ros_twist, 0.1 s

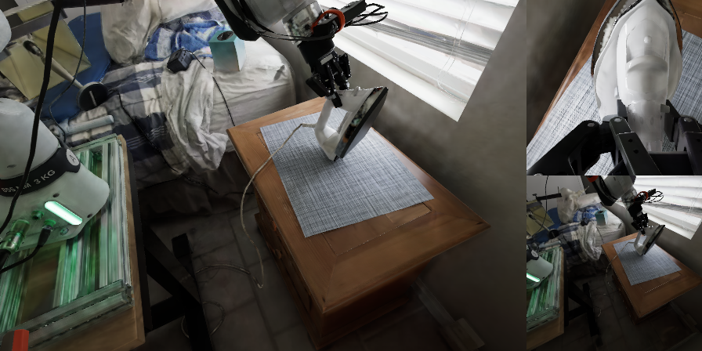R 653 -25 179, 23 -53 -82, -93 -36 -2, 36. Camera 281 -499 561, 18 65 -73, 91 -40 -13

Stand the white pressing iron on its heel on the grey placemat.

twist: {linear: {x: -0.025, y: 0.071, z: -0.005}, angular: {x: -0.39, y: -0.15, z: 0.01}}
gripper: {position: 0.000}
